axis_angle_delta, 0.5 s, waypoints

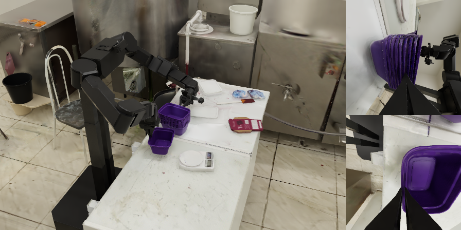R 298 -111 100, 1 0 -100, 98 20 1, 6. L 368 169 120, -15 -92 -35, -7 -34 94, 0. Camera 934 -1451 1240, -29 77 -56, 93 36 0

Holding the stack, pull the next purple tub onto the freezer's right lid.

right position: 0.0 -0.1 -2.0; rotation: 0.36 0.46 -0.81 1.0; gripper: 0.0
